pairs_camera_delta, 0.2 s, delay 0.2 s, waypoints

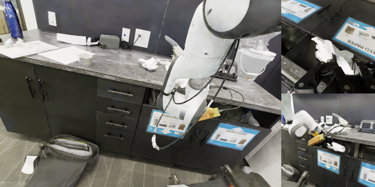R 305 96 798, 28 40 87, -94 29 17, 31. Camera 372, 18 -82 -54

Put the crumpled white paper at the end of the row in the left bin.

position x=-7 y=-13 z=+76 rotation rx=+7.8 ry=+2.8 rz=-2.4 grip=-31
